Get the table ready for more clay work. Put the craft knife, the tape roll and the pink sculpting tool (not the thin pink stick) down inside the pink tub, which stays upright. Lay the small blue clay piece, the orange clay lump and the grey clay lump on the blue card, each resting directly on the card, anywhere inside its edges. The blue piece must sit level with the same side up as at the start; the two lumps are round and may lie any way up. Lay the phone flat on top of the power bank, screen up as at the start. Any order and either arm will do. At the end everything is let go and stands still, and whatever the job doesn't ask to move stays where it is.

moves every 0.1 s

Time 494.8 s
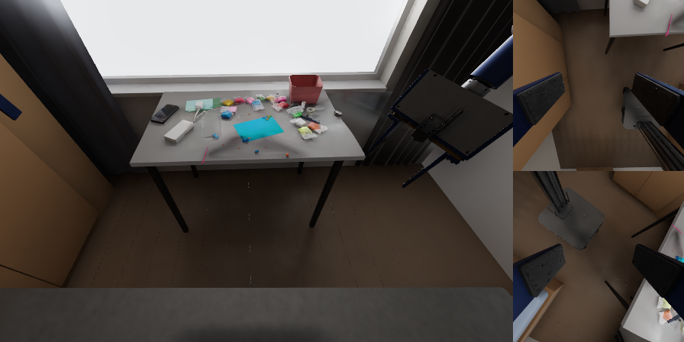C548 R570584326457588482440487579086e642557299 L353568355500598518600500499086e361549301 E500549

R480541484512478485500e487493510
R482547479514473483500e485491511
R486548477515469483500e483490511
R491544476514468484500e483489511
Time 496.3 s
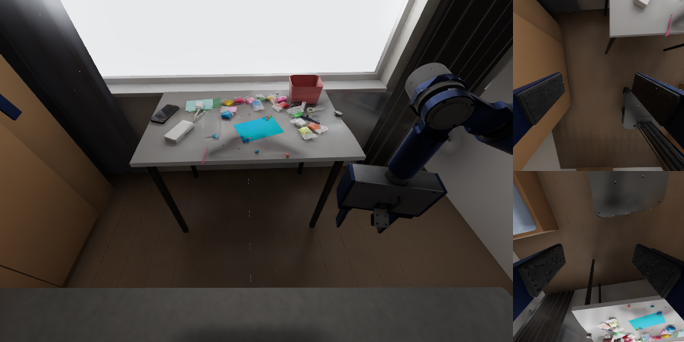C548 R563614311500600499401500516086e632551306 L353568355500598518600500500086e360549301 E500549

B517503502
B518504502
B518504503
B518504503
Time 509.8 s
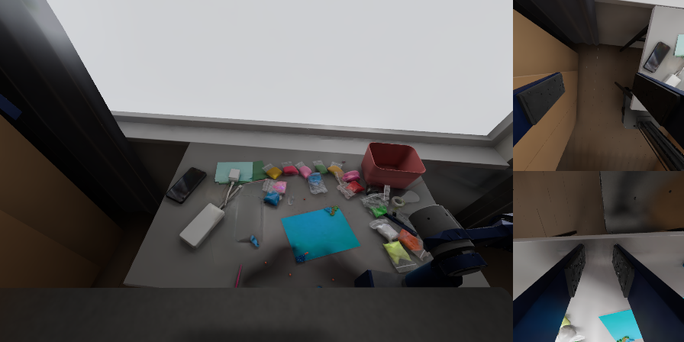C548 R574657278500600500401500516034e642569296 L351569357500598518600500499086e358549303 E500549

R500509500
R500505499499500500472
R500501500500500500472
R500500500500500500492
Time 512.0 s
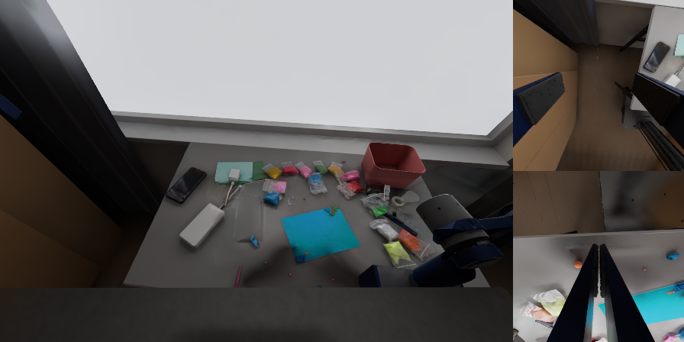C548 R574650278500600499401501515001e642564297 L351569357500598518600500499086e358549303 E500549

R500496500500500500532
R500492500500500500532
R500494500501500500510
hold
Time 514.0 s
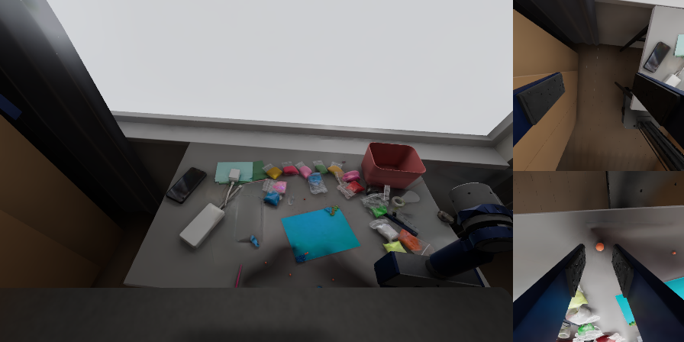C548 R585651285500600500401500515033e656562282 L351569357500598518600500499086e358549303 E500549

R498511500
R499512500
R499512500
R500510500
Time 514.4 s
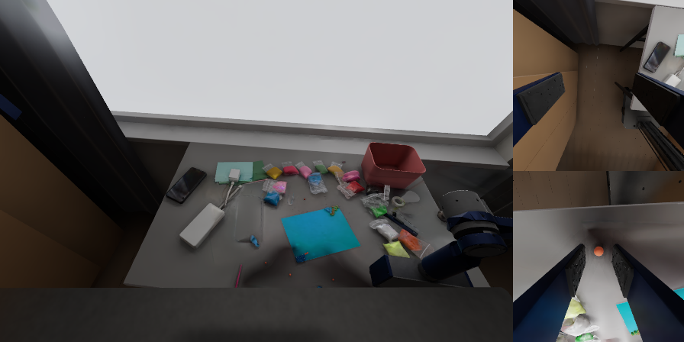C548 R585656285500600500401500516033e655565282 L351569357500598518600500499086e358549303 E500549

R500508499
R500507500
R500504500500500500473
R500501500500500499473
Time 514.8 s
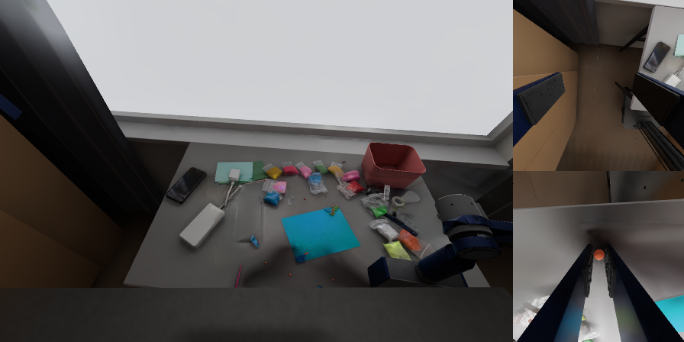C548 R585659285500600500401500516011e655566282 L351569357500598518600500499086e358549303 E500549

R500500500500500500492
hold
hold
hold
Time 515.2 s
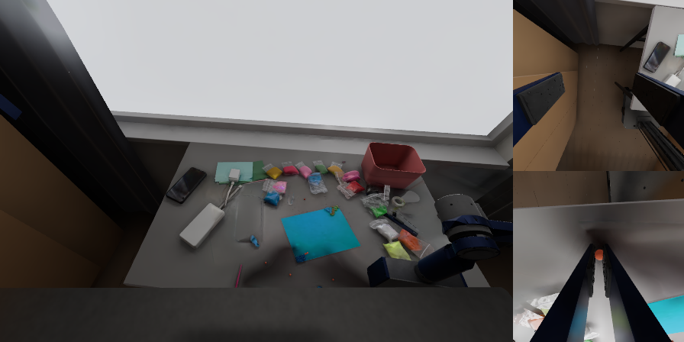C548 R585659285500600500401500516008e655566283 L351569357500598518600500499086e358549303 E500549

R500494500
R500488500
R500489499
R500488500
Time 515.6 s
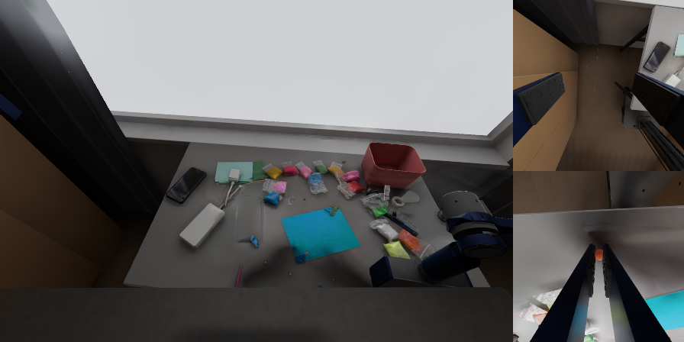C548 R585655284500600499401501515008e655564283 L351569357500598518600500499086e358549303 E500549

R500487500
R500486500
R500486500e499488503
R500493501e499492503
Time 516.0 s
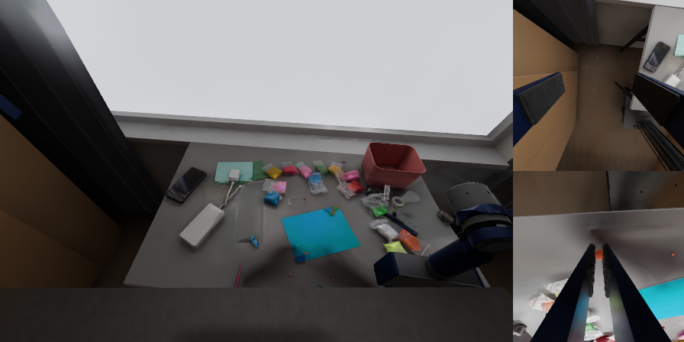C548 R585650285501600500401501516008e655561283 L351569357500598518600500499086e358549303 E500549

R500498501
hold
hold
R496500505
R492500509500498500500
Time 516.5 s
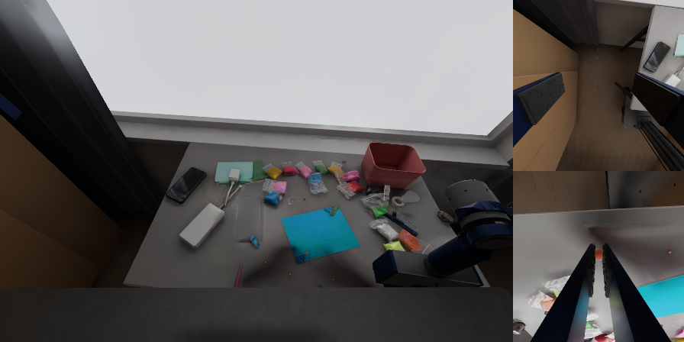C548 R584650286500600500401500515008e654561284 L351569357500598518600500499086e358549303 E500549

R491499510500497500500
R493499508
R493499508500499500500
R492499510
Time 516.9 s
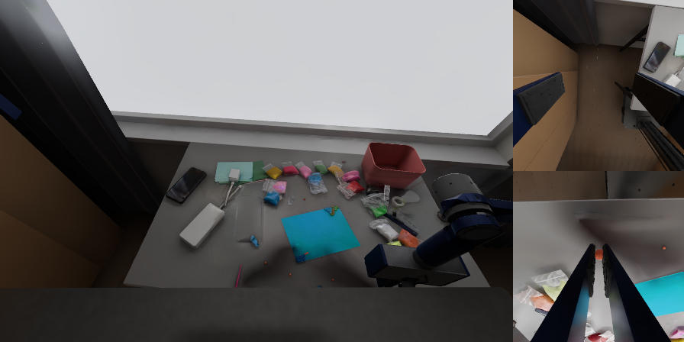C548 R581650290501600499401501513008e651562288 L351569357500598518600500499086e358549303 E500549

R491499511500498500500
R490499510
R490500510
R491500510500499500500
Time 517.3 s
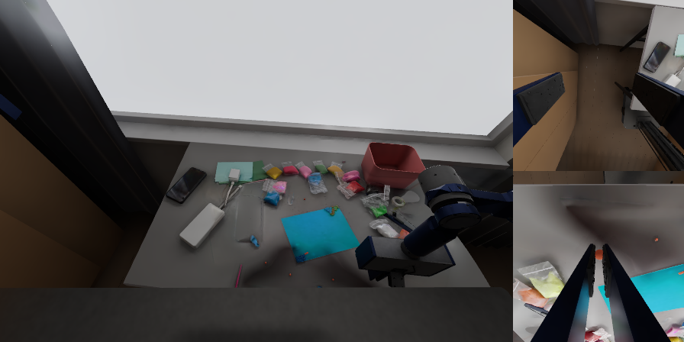C548 R577650294501600499401501511008e647563293 L351569357500598518600500499086e358549303 E500549

R492499510
R491499510500498500500
R491499510
R491499511
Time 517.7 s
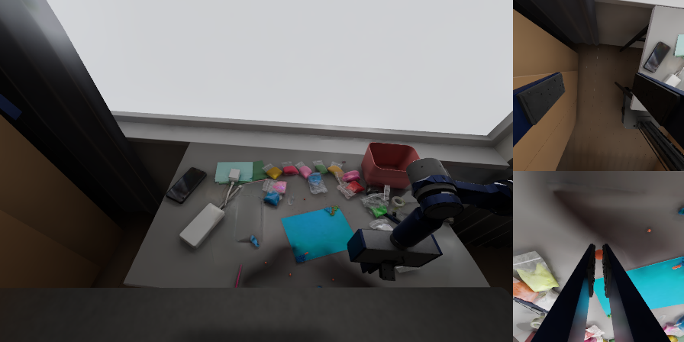C548 R573649299501600499400501509008e643564296 L351569357500598518600500499086e358549303 E500549

R491499511500499500500
R490499511
R490500511500498501500
R491500510
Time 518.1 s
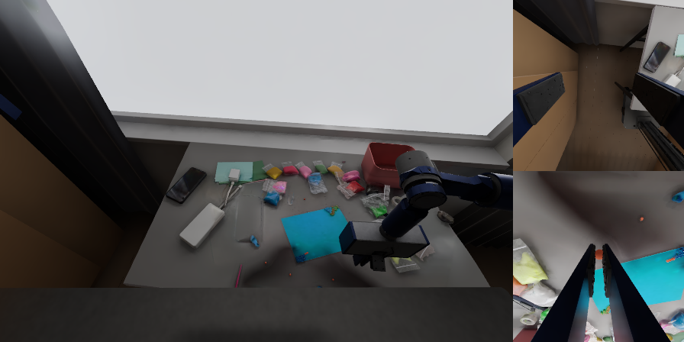C548 R569649303501600499400501507008e640565299 L351569357500598518600500499086e358549303 E500549

R493499508
R492499508500499500500
R491499510
R491499511500499500500
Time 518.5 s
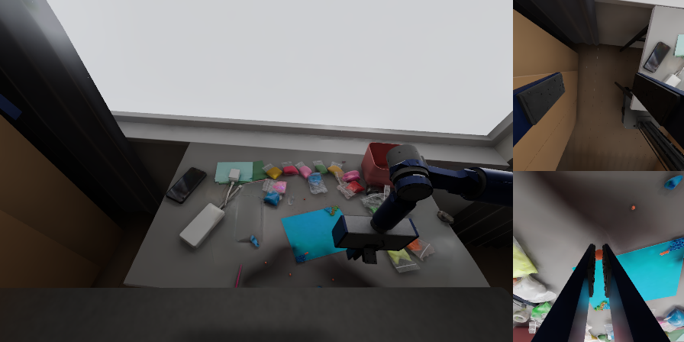C548 R566649307500600499400500505008e636566302 L351569357500598518600500499086e358549303 E500549

R491499511
R491499511500498500500
R491499510
R490500510
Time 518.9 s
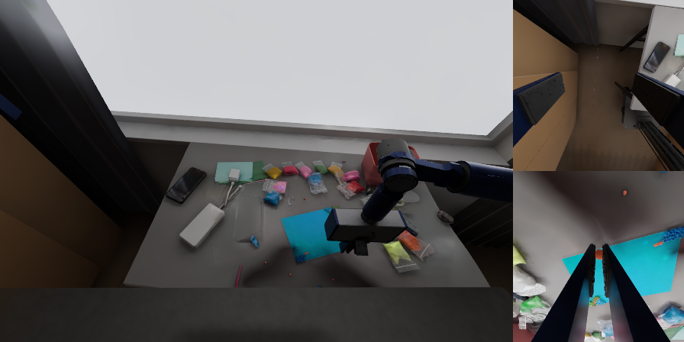C548 R562649312501600499400501504007e632566304 L351569357500598518600500499086e358549303 E500549

R493500508
R493499508500498500500
R492499510
R491499511
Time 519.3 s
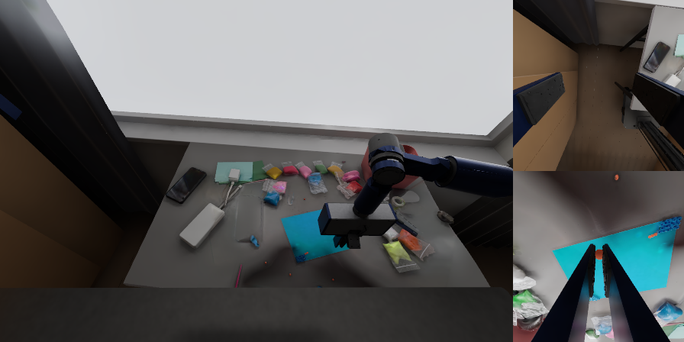C548 R559649316501600500400501502007e629567306 L351569357500598518600500499086e358549303 E500549

R491500510500499500500
R490500510500498500500
R491499510
R494499507
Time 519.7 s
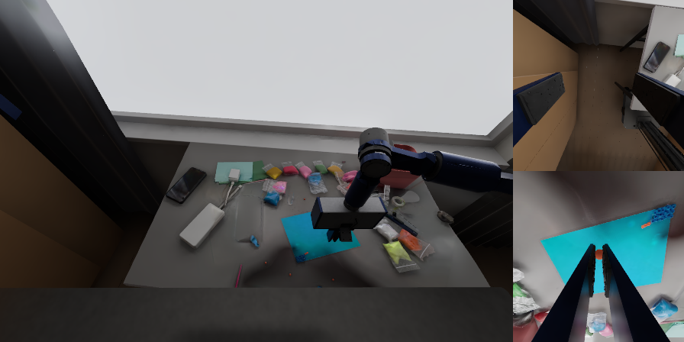C548 R555649320501600499400501500007e625567308 L351569357500598518600500499086e358549303 E500549

R495503506500498500500
R494507507
R492508509500498500500
R492507509
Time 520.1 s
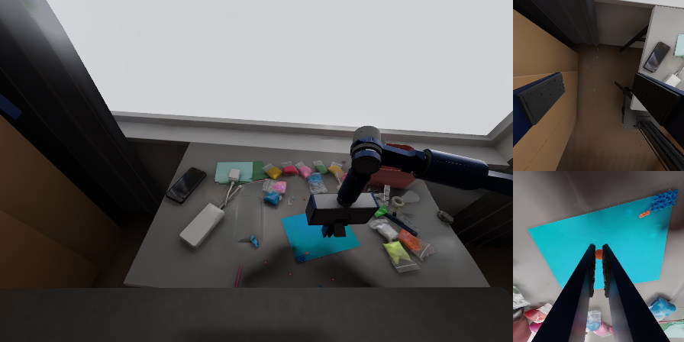C548 R552651324501600500400501497007e622568310 L351569357500598518600500499086e358549303 E500549

R495505505
R498508502500499500500
R499512502
R500512501500499500500
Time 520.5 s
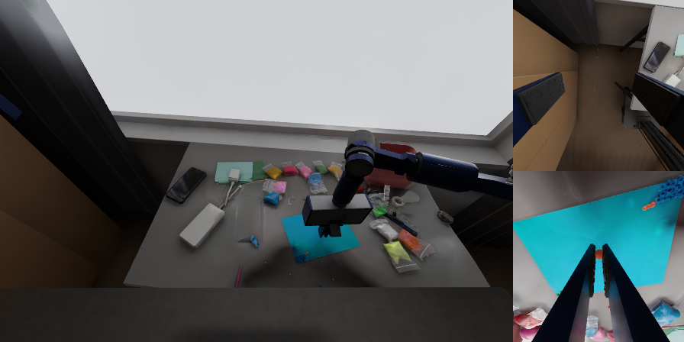C548 R551655325501600500400501496007e620570310 L351569357500598518600500499086e358549303 E500549

R500511500
R500509500
R500505500500499500519
R500501500500499500519
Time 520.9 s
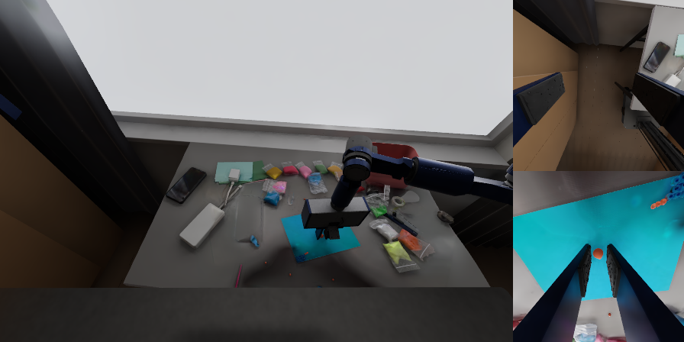C548 R551658325501600500400501495022e620572309 L351569357500598518600500499086e358549303 E500549

R500500500500500500506
hold
hold
hold
R500493500
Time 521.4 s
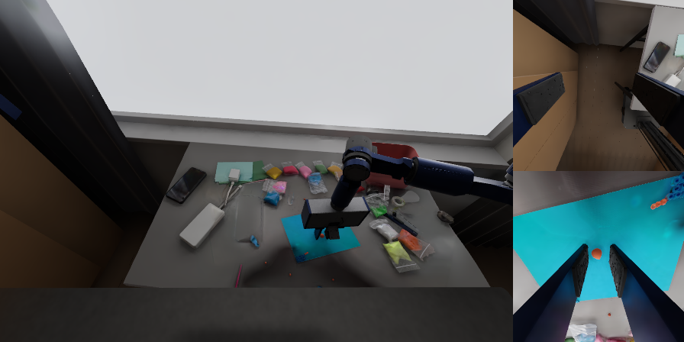C548 R551658325501600500400501495025e620572310 L351569357500598518600500499086e358549303 E500549

R500488500
R500488500
R498488500500500500510
R497487500500500500510
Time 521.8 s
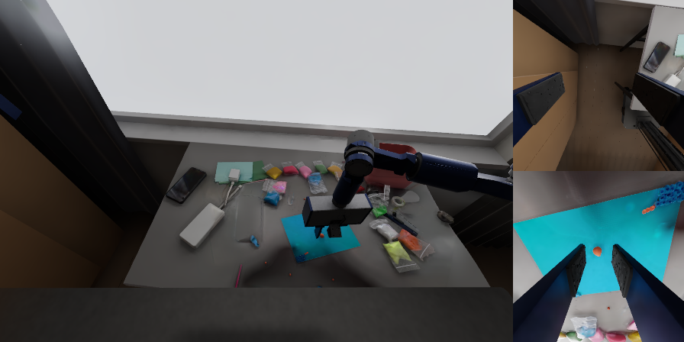C548 R551653325501600499400501495033e620570310 L351569357500598518600500499086e358549303 E500549

R497486500
R496485500
R497491500
R499497500
